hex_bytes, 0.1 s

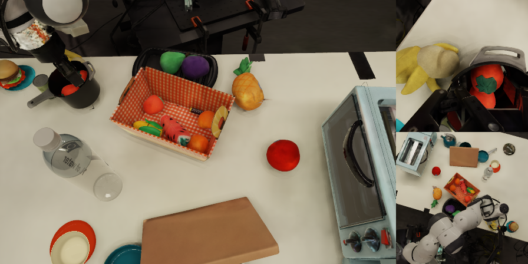R -344 566 453, 11 99 7, 64 -2 -76, 56. Camera 631, -1 89 45, 100 2 0

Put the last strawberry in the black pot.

7F67FE7538027FC7E55C1
